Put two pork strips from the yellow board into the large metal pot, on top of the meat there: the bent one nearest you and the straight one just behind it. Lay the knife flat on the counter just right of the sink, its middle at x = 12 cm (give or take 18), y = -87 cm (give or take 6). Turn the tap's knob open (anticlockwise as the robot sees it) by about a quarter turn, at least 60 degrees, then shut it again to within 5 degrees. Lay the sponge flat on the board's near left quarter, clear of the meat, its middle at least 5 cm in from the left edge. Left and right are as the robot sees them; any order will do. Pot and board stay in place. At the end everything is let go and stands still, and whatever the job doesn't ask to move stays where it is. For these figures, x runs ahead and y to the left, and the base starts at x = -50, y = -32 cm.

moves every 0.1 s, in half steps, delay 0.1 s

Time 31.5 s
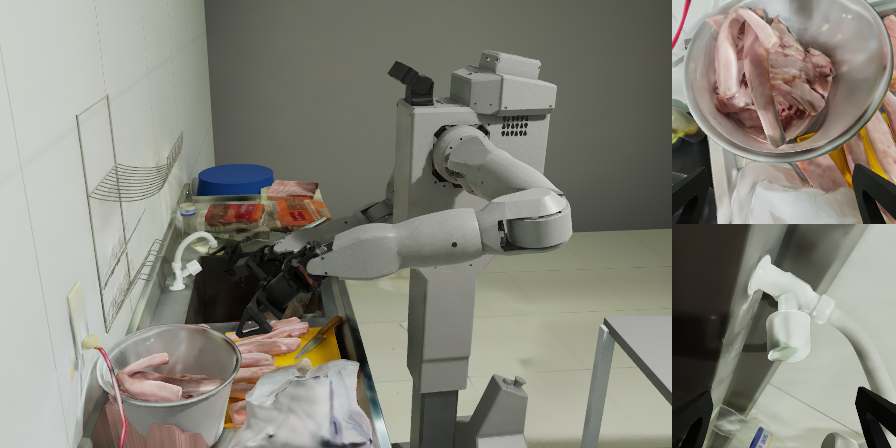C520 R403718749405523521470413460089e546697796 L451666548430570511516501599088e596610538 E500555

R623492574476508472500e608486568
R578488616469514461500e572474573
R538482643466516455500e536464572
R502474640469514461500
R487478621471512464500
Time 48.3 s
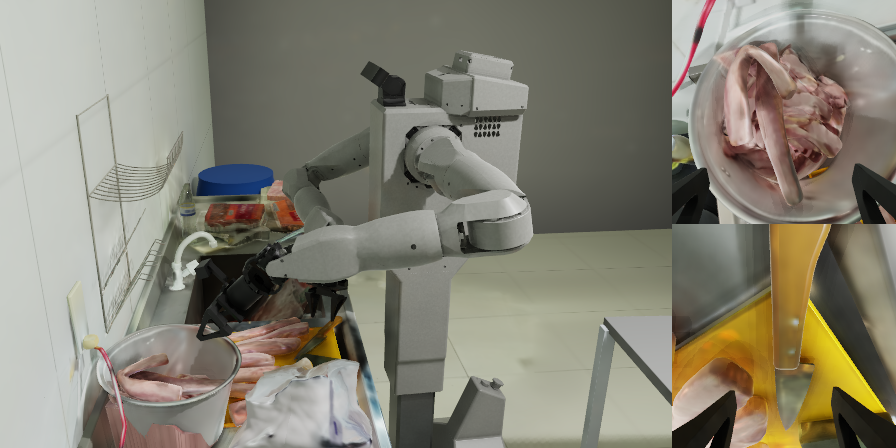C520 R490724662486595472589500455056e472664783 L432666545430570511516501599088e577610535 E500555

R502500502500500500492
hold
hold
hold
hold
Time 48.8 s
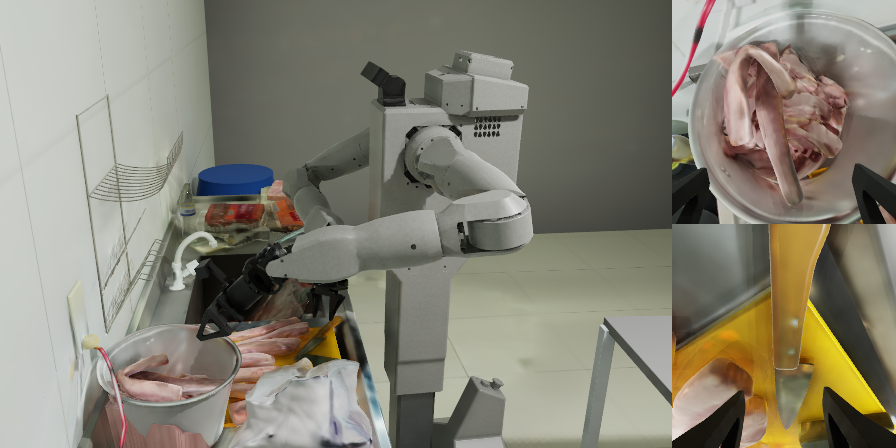C520 R490724663486595471589500455048e473665784 L432666545430570511516501599088e577610535 E500555

hold
R507518505
R514534512
R514540512e536536517
R511538508e538538516
R507538505
R504534503
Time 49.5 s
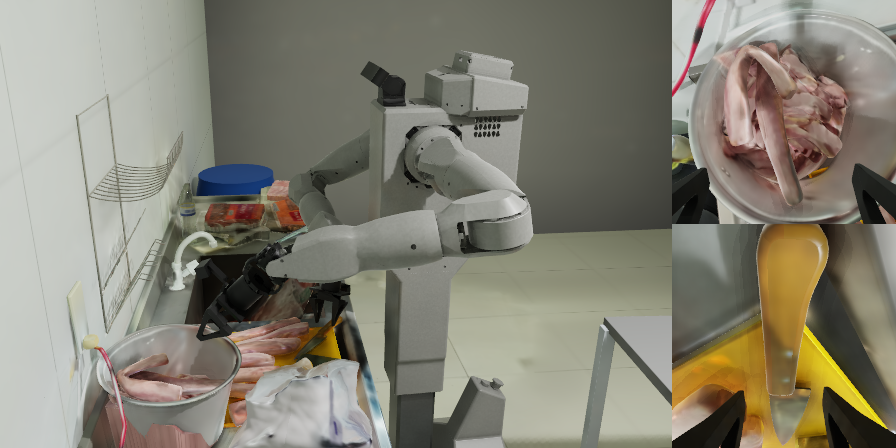C520 R492731664486594471590500456048e478669786 L432666545430570511516501599088e577610535 E500555

R500518500500502498494
R500508500500502498494e512510502
R502502498498500500488e510510501
R504504501500500500488
R502502502500500500488
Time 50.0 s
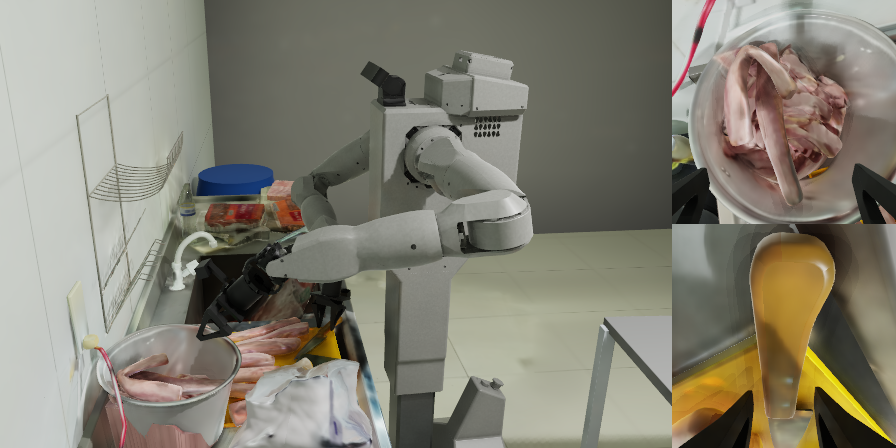C520 R492733664485594470589500455031e480671786 L432666545430570511516501599088e577610535 E500555

R500502500500500500488
R500500500500500500488
R500502500500500500488
R500500500500500500494
R502500500500500500494
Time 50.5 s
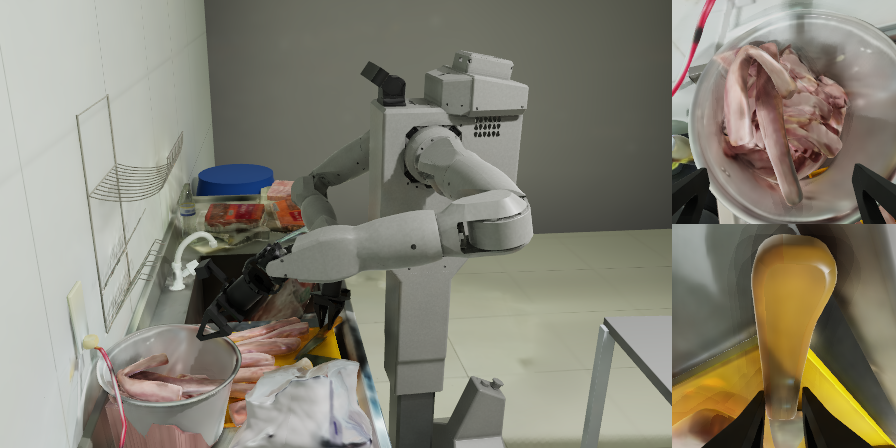C520 R492733664485594471589500455023e480671786 L432666545430570511516501599088e577610535 E500555

R502500500500500500494
R502502500500500498504
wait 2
R500468500
R500436500
R485420534497506504500
R466414566495510507500
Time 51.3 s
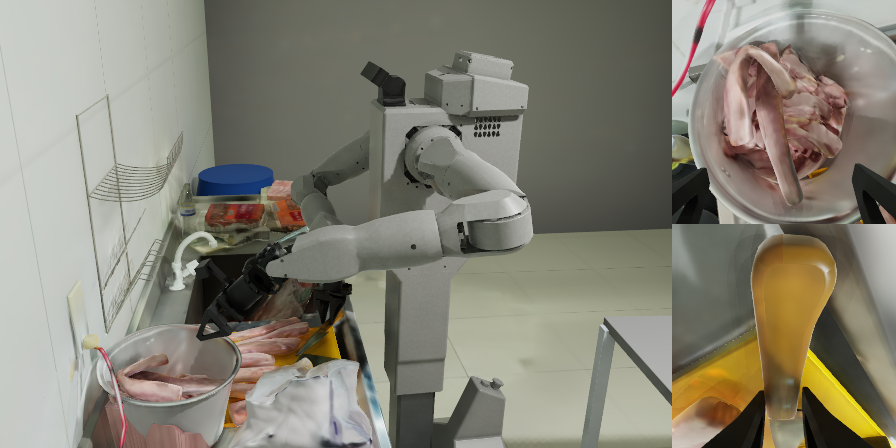C520 R493724666487595471589498455023e480668791 L432666545430570511516501599088e577610535 E500555

R452452610499516506500
R445480629499520506500
R445492640497522506500e572436644
R441490653497524508500e591426653
R441488667497524508500e608414659
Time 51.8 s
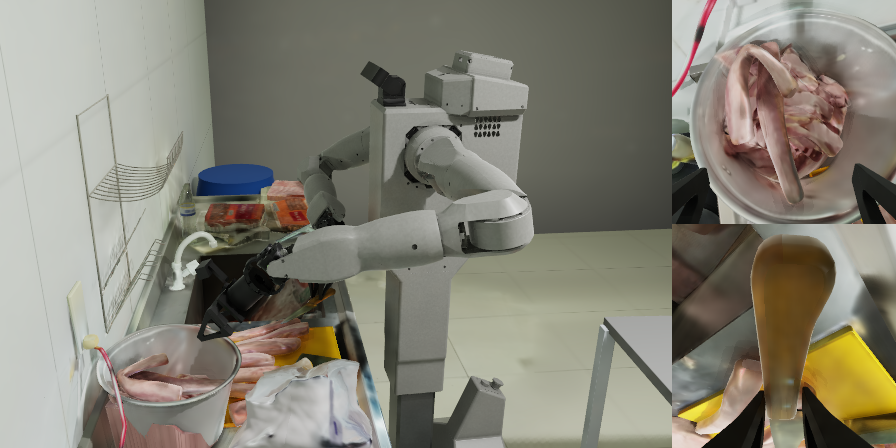C520 R483718688480594471583501445023e487657811 L432666545430570511516501599088e578610535 E500555

R437490685497526506500e626398662
R430490702497530508500e640384662
R426490718497532508500e655370660
R424490733497534508500e666358651
R420490747497538508500e673348642
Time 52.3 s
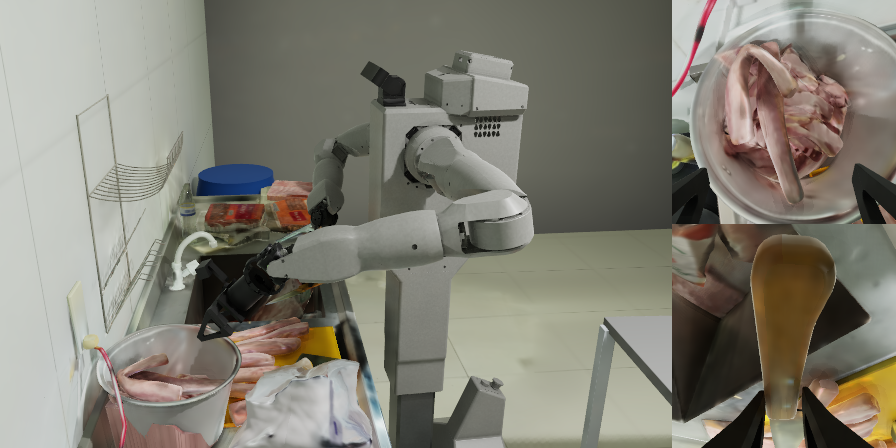C520 R475718710475592471576501435023e502645831 L432666545430570511516501599088e578610535 E500555

R415490763499540506500e677340631
R412490774499542506500e679336617
R408490786499544506500e675338602
R407492796501546504500e669340587
R403494803501548504500e657348571
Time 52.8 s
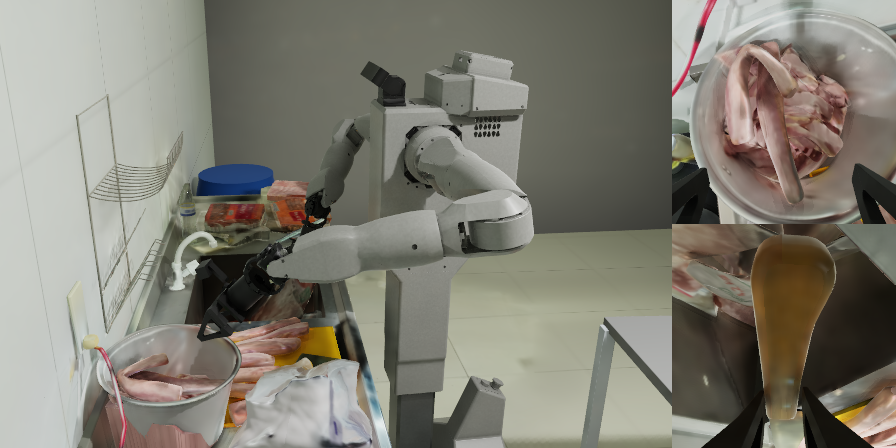C520 R467718737471592474566499425023e520629845 L432666545430570511516501599088e578610535 E500555

R403492803502550502500e643360557
R404492799504550503500e625376542
R409494790504550501500e603394531
R422500774505548497500e578414519
R432504743507544497500e551438511
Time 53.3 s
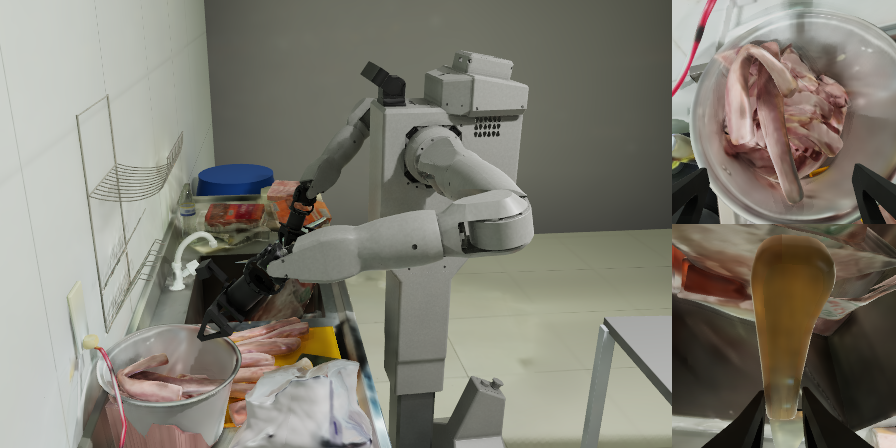C520 R450718782466592481542496409023e536613852 L432666545430570511516501599088e578610535 E500555

R450510693508534497500
R463514632501526494500
R463514606497522493500
R453510619501524496500
R457526601502520498500
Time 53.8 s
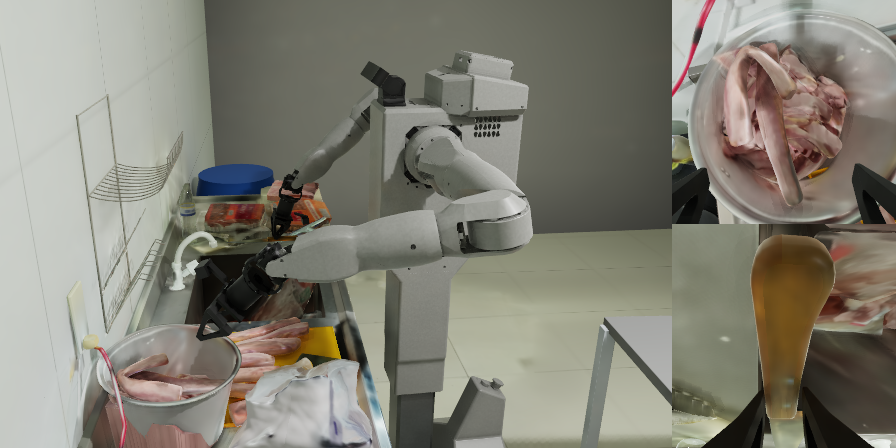C520 R441722823468595494516499401023e541608854 L432666546430570511516501599088e577610535 E500555

R464538572500514500500
R478552529498506500500
R490558497
R498552488
R495538489
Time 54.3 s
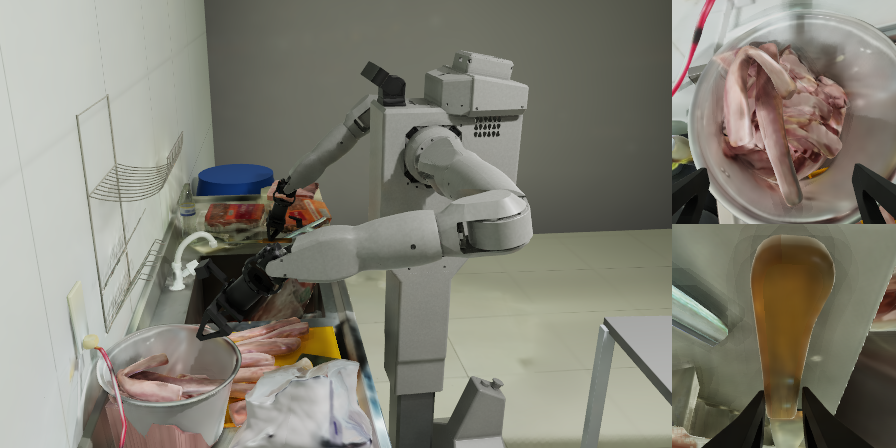C520 R437733833469595496510499400023e537613853 L432666546430570511516501599088e577610535 E500555

R493516493500500502520
R492504499500500502520
R496502497500500500513
R496500497
R495500495
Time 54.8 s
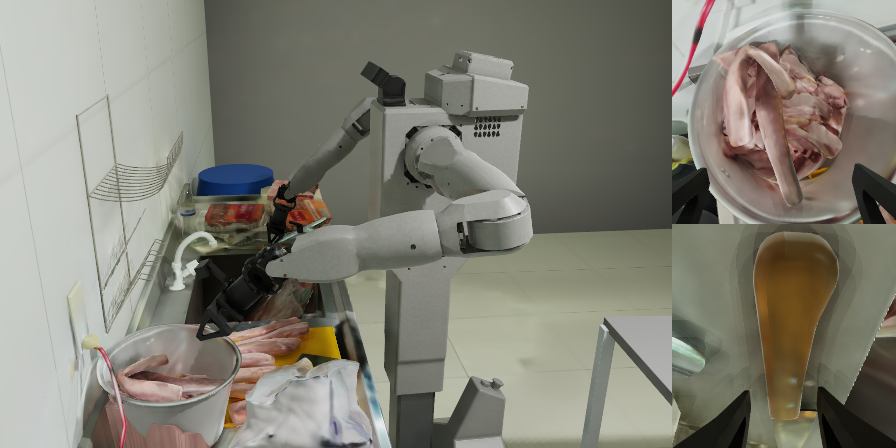C520 R436735832468595496510499401041e536615852 L432666546430570511516501599088e577610535 E500555

R495502495
R496500497
hold
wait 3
R500464500
R502428500
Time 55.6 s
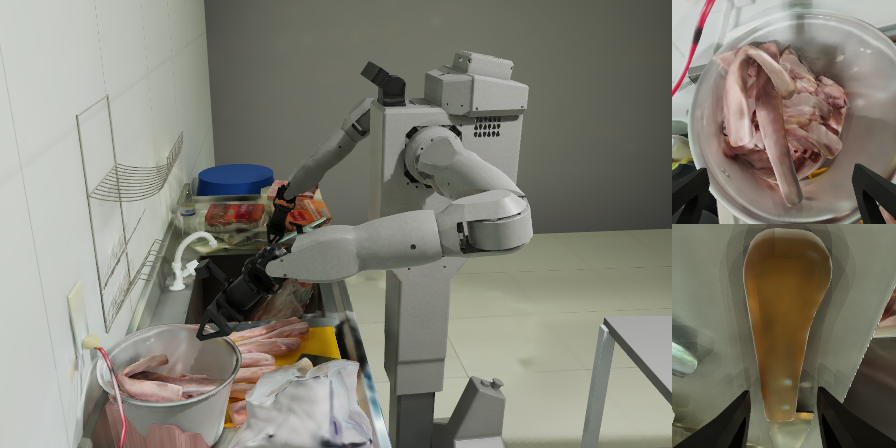C520 R436735832469595496510499401041e538612853 L432666546430570511516501599089e577610535 E500555

R517390492500500502540
R532374488499502504540
R542394488500500502534
R538418491502500500515
R521458495502500500506
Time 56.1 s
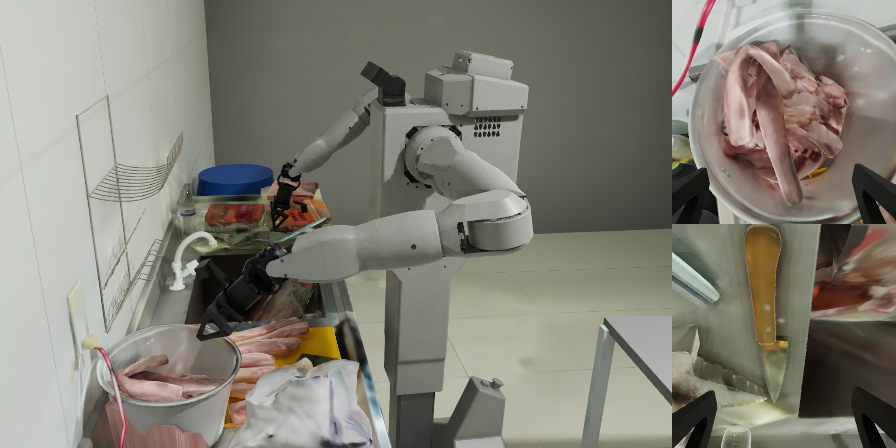C520 R442709829468595496510499401088e547601854 L432666545430570511516501599088e577610535 E500555

R507486497e504482499
Re494492499
R506506499
R508508499
R504504499
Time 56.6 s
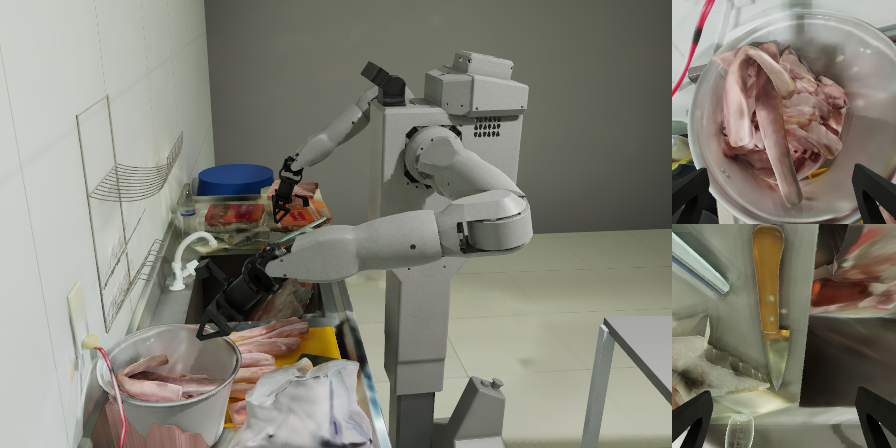C520 R443707829468595497510500401089e549597854 L432666546430570511516501599088e577610535 E500555

hold
hold
hold
hold
hold
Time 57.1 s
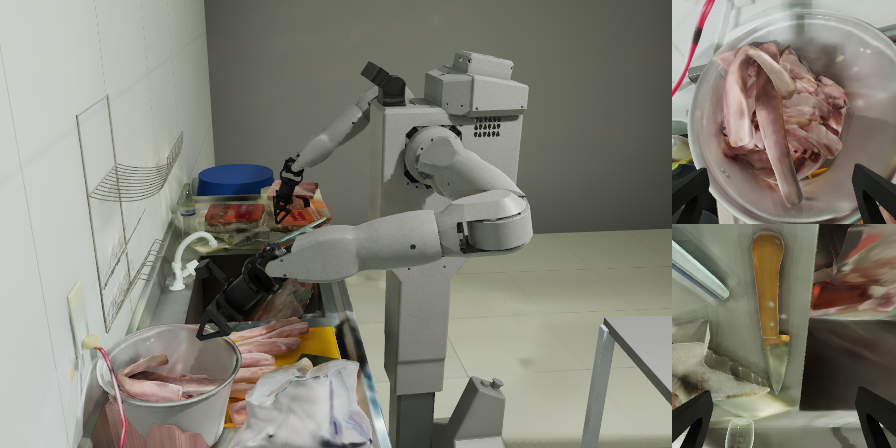C520 R443708829468595497510500401089e549597854 L432666546430570511516501599089e577610535 E500555

hold
hold
hold
hold
hold
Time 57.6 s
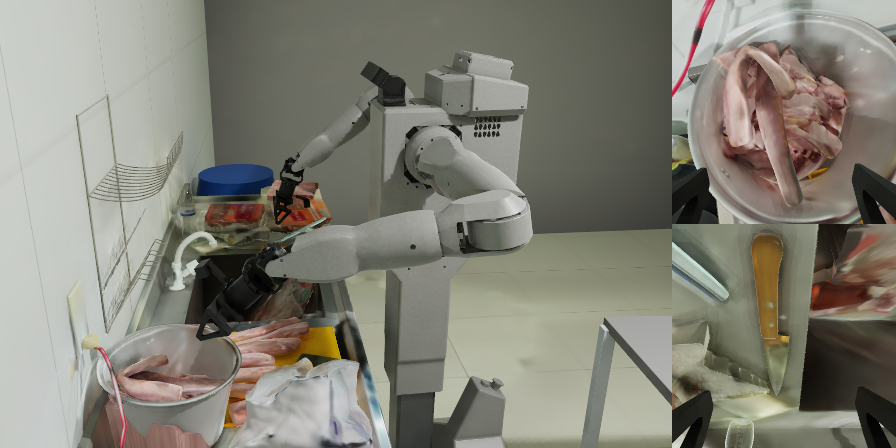C520 R443708829468595497510500401089e549597854 L432666546430570511516501599089e577610535 E500555

hold
hold
hold
hold
hold
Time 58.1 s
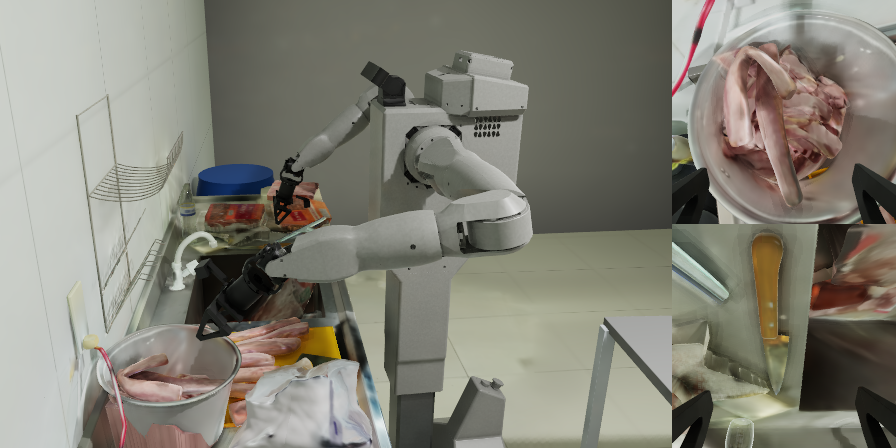C520 R443708829468595497510500401089e549597854 L432666546430570511516501599089e577610535 E500555

done
